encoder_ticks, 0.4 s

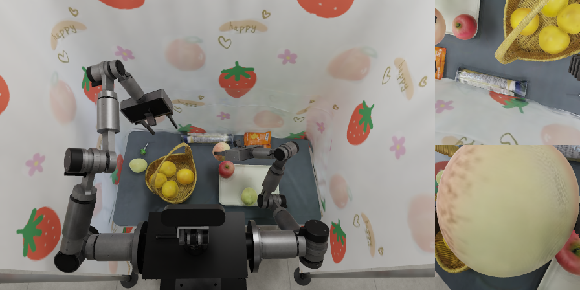R joints 141 -102 -80 -104 32 124 7, 417 -97 239, 35 65 -67, 41 -75 -52, 74. L joints 138 -109 -51 -37 -58 -111 -5, 429 140 422, -11 -30 -95, -12 95 -28, 92. Camera -94 -43 1296, 46 -3 -89, -2 -100 2
3649,891,1136,865,2416,3459,2130,74,3620,813,1467,1624,1383,785,1989,92

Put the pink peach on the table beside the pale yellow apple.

3677,770,1166,973,2427,3331,2173,69,3621,799,1448,1646,1332,798,1839,92
